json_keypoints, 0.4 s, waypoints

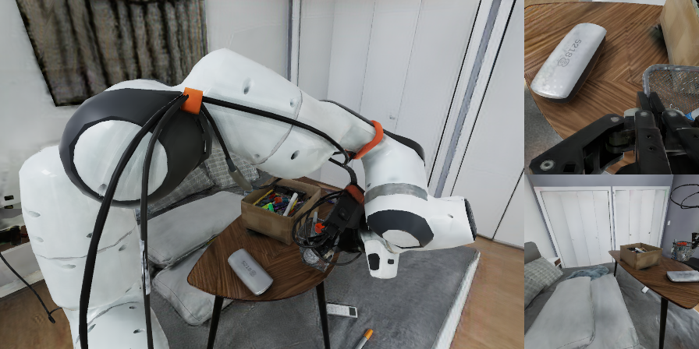R 418 -122 133, 5 82 -57, 99 3 14, 5. Camera -73 -339 590, 72 53 -44, 58 -81 -3
{"arm": {"points": [412.1, -220.4, 201.5, 406.0, -122.8, 130.8, 431.0, -121.9, 134.4]}}

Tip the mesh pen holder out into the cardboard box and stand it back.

{"arm": {"points": [412.7, -224.2, 207.5, 406.6, -126.3, 137.7, 426.4, -125.3, 140.1]}}
